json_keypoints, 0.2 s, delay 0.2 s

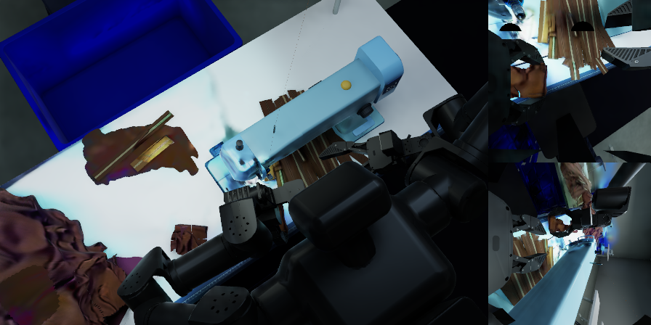R 229 -166 112, 43 75 -50, 87 -50 0, 54. L 202 -14 14, -11 -27 -96, -93 38 0, 82. Camera -49 268 1531, 27 -18 -95, -56 -83 0
{"right": {"points": [177.3, -255.7, 172.0, 197.3, -147.2, 112.1, 261.1, -183.8, 112.3]}, "left": {"points": [214.6, 18.8, 129.2, 154.5, 5.6, 14.2, 249.0, -32.8, 14.5]}}

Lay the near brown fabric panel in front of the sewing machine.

{"right": {"points": [177.3, -255.8, 172.0, 196.9, -147.1, 112.1, 261.5, -184.2, 112.2]}, "left": {"points": [214.4, 18.2, 128.0, 148.4, 7.1, 13.1, 254.5, -35.9, 13.4]}}
